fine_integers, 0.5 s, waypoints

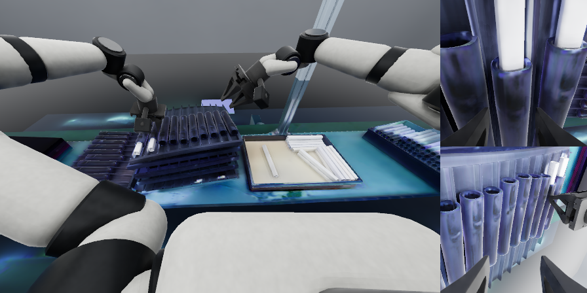R 477 35 372, -5 71 -70, -19 68 71, 39. L 484 316 256, 4 20 -98, -15 97 19, 35. Base. Camera 62 59 597, 69 0 -72, 0 -100 0
47725,3452,37189,-3083,28523,12085,3894,48373,31564,25648,-2176,30616,3023,3481,0,0,0

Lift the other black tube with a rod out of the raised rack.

47751,3460,37183,-3075,28521,12083,3964,48532,32506,22625,-2590,30592,2978,3419,0,0,1
